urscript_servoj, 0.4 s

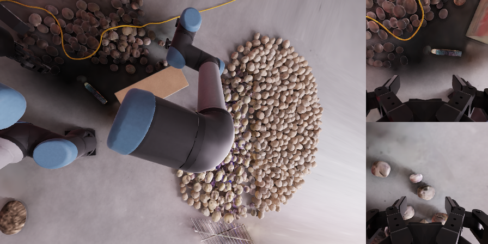R joints -201 -79 122 -134 -90 -6, 488 -271 71, 0 0 -100, -26 -97 0, 62. L joints -205 -117 116 -89 -91 16, 324 226 309, 0 -1 -100, -66 -75 1, 85. Camera 153 -123 854, -5 -23 -97, 0 -97 23
servoj([-3.5064, -1.3722, 2.1269, -2.3303, -1.5683, -0.0980]) # right
rq_move(68) # right
servoj([-3.5736, -2.0488, 2.0314, -1.5600, -1.5830, 0.2864]) # left
rq_move(1) # left

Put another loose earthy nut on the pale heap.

servoj([-3.5059, -1.2768, 2.1626, -2.4587, -1.5679, -0.0973]) # right
rq_move(0) # left
